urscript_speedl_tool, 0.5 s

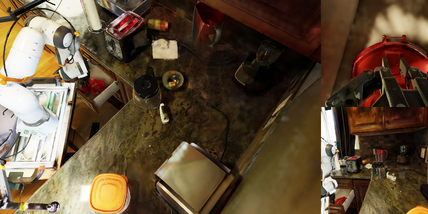R -555 1401 891, -1 99 -10, 35 10 93, 22. Camera 1446, 0 90 45, 100 0 0

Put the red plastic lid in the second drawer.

speedl(in_tool([0.000, -0.001, -0.001, 0.00, 0.01, -0.01]), a=5)
rq_move(255)
